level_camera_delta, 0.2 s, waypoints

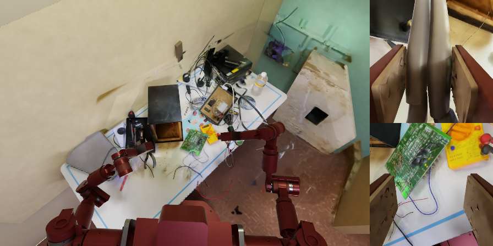R 204 999 458, -49 81 31, 87 43 24, 39. L -214 1070 415, 27 86 43, 87 -41 27, 24. Camera 1198, 0 88 48, 100 0 0

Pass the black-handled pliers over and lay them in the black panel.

R544516520506482486499 L444515543501504528476
